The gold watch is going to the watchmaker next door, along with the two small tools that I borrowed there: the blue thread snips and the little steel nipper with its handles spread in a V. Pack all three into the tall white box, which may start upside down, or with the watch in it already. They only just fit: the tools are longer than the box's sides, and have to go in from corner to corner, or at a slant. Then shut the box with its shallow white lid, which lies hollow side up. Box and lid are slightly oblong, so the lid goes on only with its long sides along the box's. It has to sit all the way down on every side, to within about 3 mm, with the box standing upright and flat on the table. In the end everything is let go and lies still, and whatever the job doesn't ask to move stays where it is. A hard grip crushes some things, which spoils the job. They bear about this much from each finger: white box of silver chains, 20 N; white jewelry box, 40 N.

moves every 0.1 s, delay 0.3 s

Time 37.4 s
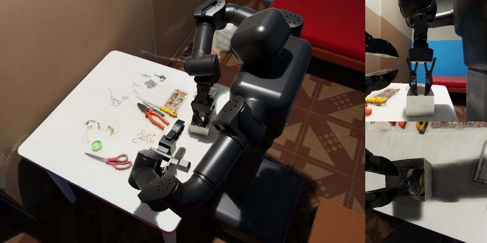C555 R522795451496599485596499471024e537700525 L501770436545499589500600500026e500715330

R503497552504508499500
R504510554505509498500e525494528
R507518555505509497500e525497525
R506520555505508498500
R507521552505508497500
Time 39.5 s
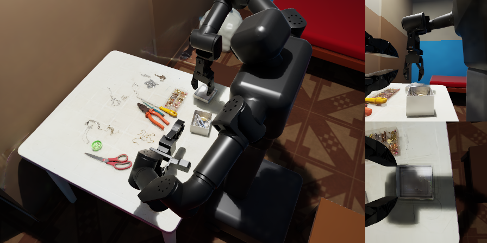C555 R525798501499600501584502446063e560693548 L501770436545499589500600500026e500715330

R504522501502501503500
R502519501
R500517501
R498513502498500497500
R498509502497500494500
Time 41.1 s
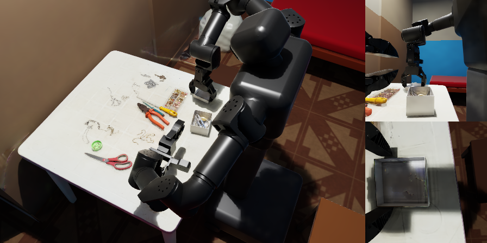C555 R525814502499600500583500444094e558700547 L501770436545499589500600500026e500715330

R500500500500500500491
R500500500500500500495
R500500500500500500495
R500500500500500500495
R500500500500500500506
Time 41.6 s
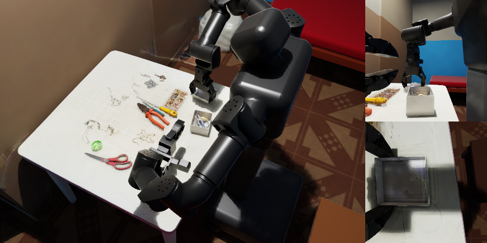C555 R526814502500600500583500444090e558700547 L501770436545499589500600500026e500715330

hold
R500492500 L500500500500500500540
R500485500 L500500500500500500540
R495473493490507498500 L500500500500500500540
R492466485480514495500 L500500500500500500540
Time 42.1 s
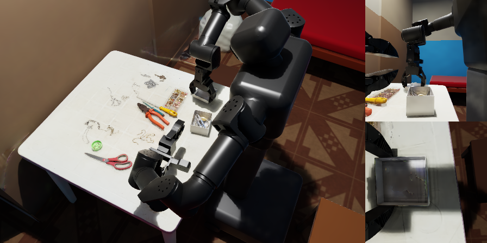C555 R526813502500600500583500444090e559700548 L501770436545499589500600500030e500715330

R486467484474519495500 L500500500500500500529
R485473482471522494500 L500500500500500500518
R486476482470523493500 L500500500500500500507
R486477481469522492500
R487477481469522492500 L504500509
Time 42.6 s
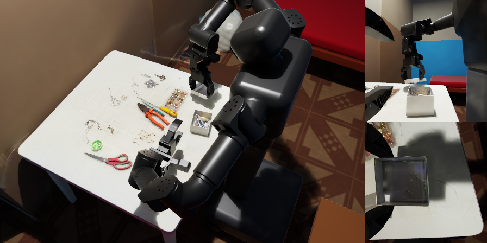C555 R524800495505595469569474432090e568696553 L501770436545499589500600500090e500715330

R487477482470522492500 L508500517
R488477482470522492500 L519499534
R487478483470522492500 L525500546
R488479483470522492500 L531498551
R489479482470522492500e523527500 L530499551
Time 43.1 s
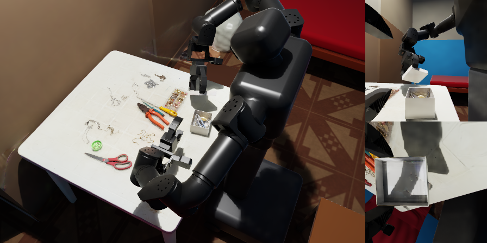C555 R517786483495562422534427440090e580703557 L503770441544500590500600500094e499717332

R490478482470521492500e523527498 L527498546
R490478482470521492500 L524498540
R494484486478515494500 L516499526
R498491490485509496500 L511499515e502512508
R498494496493505498500 L503501506e503508503
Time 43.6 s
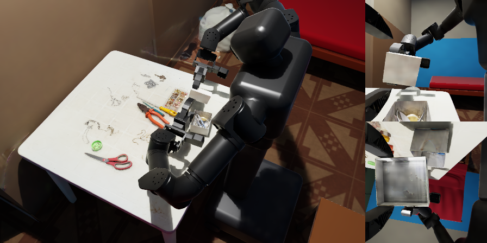C555 R510773473465515408505402482090e590714558 L516770467545500590500600500094e495727341

R500498498 L501500502
hold
hold
hold
L501500501
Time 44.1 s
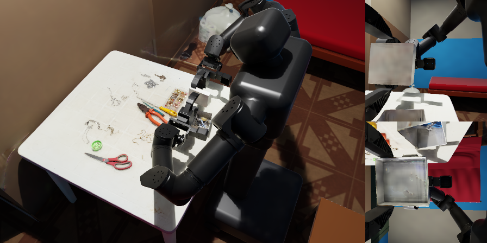C555 R509770470454501411498400500090e593719557 L520770472545499589501600500094e495731345

L503500501500500501500
L506500505
L507500509
L507500511
L506500510
L504500505
hold
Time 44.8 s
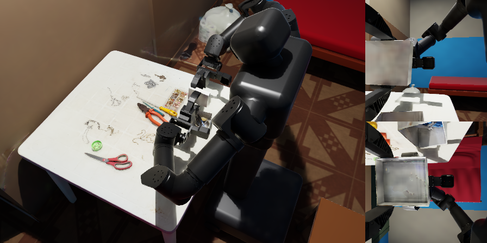C555 R509770470454501411499400500090e593718557 L522770475545500589499600500094e495732346

hold
hold
L500500500500500500495
L500500500500500500495
L500500500500500500495
L500500500500500500491
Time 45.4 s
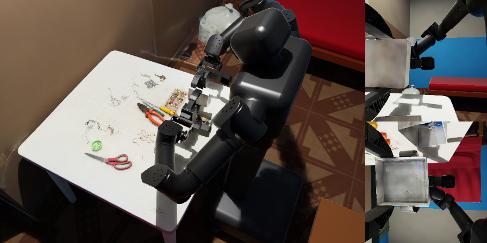C555 R509770470454501411499400500090e593718557 L523770477545500589500600501094e495734347

L500500500500500500491
L500500500500500500495
L500500500500500501495
L500500500500500501495
L500500500500500500506
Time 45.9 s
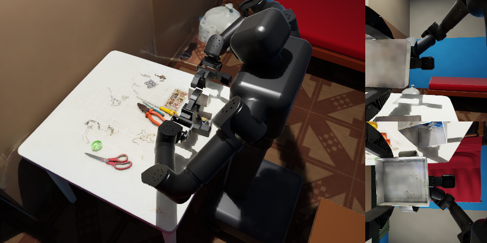C555 R509770470454501411499400500090e593718557 L523770477545500589500600501090e495734347

hold
R501500500500500500514
R501500500500500500505
R503500504
R505501509
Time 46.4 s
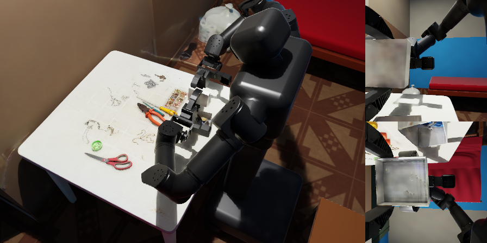C555 R509770470454501411499400500090e594718557 L523770477545500589499600501090e495733347

R511501522 L500499500
R516501533
R520502543 L500502498498503506500
R522501547 L501505496496506512500
R523502550 L500507494493511522500
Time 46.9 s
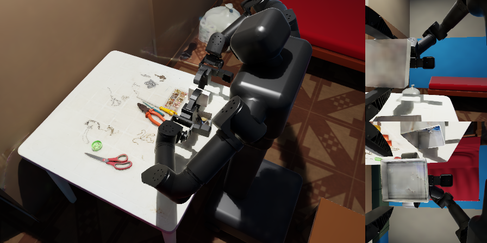C555 R512769476455500411499400501094e597717558 L523770477545500589499600500090e494733347

R523502550 L501510491490515530500
R517502538 L499509492490517534500
R510501525 L501509491489517534500
R505500511e505503499 L502508492489517534500
R502501505e503504499 L502508491489518533500
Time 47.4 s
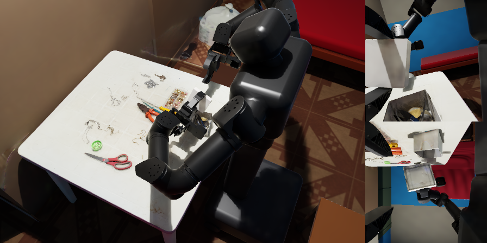C555 R524769499455500411499400500094e606711559 L524777473555531578463592490090e490727350

L503509491489518533500
L502510491489518533500
L504510491489519533500
L503511491488519534500
L504511490488519533500e493488565
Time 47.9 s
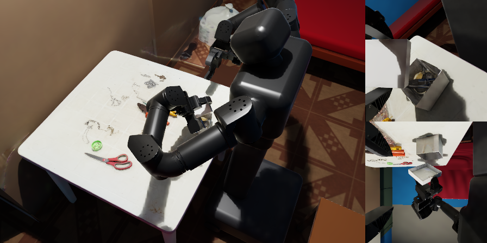C555 R526769503454500411499400500094e608711559 L524784467540577549414550492090e480719365

L503512489488518532500e500487568
L503509492491513523500
L501507495493509516500
L499504498497504508500
hold
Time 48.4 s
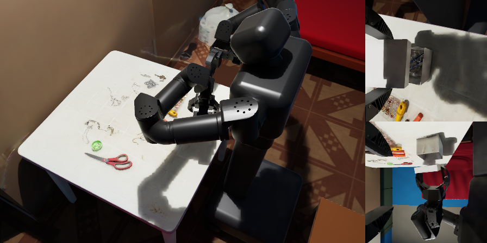C555 R526769503454501411499400500094e608711559 L525790461498597523402494517090e476713393

hold
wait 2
L499500495
L498501489
L497508487
L498514487500501500500
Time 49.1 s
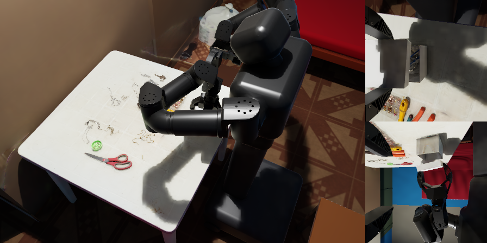C555 R526769503454501411499400500094e608711559 L525791460490598519404485523090e477711401

L500515492
L501513499
L498507505
L497503507
L497502506496500498500
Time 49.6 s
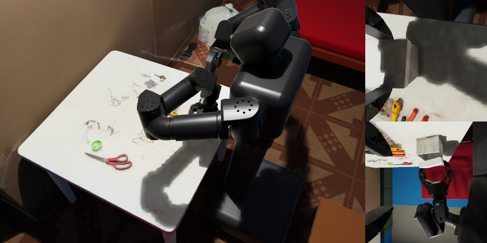C555 R526769503454501411499400500094e608711559 L523795456489597520404485524090e477714396

L498504504493500497500
L497504504492500496500
L498505502491501495500
L498506502492501496500
L498506503492500496500
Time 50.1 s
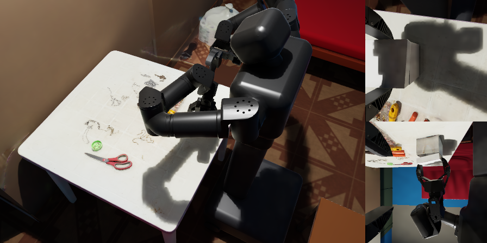C555 R526769503454501411499400500094e608711559 L523798458493599513404490525090e478714401

L498507502495500498500
L498508502
L500509499
L502509499
L501505499
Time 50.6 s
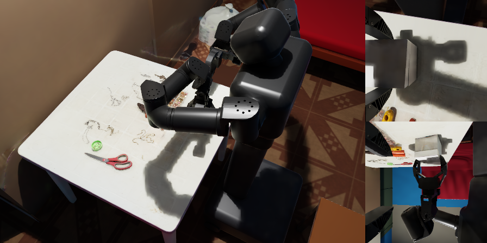C555 R526769503454501411499400500094e608711559 L522801459500600501404499527090e479713408

L501502499
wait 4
L501501499499500499514
hold
hold
hold
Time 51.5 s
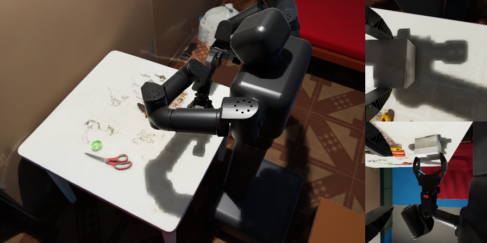C555 R526769503454501411499400500094e608711559 L522804459500600501404500527090e480715408

L500494501
L500488501
L498476501
L498467502
L497464503
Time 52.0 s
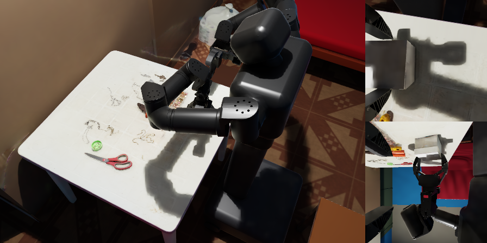C555 R526769503454501411499400500094e608711559 L523804458501600500404501526093e480715408

L497464503
L497472503
L496481503
L497491502
L498496502
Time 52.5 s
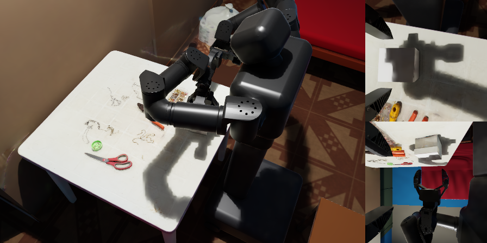C555 R526769503454501411499400500094e608711559 L523788458501600499404501527093e478703409

L499498501
L499498501
hold
hold
hold
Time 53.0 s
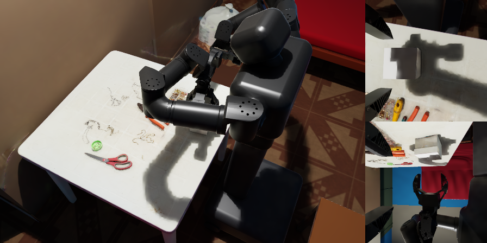C555 R526769503454501411499400500094e608711559 L522784458501600500404501527093e478700409

hold
hold
hold
hold
hold
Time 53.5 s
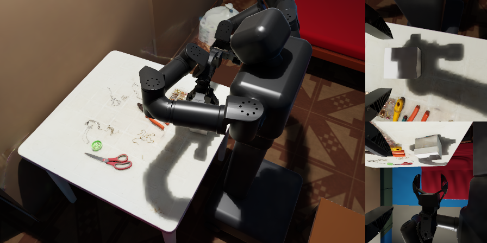C555 R526769503454501411499400500094e608711559 L522784458501600500404501527093e478699409

hold
hold
hold
hold
hold
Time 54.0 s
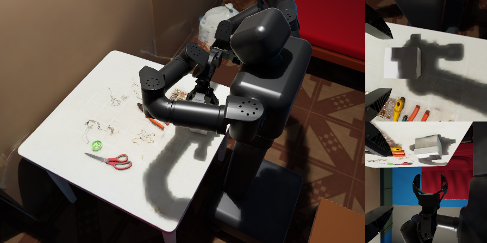C555 R526769503454501411499400500094e608711559 L522784458501600500404501527093e478699409

done
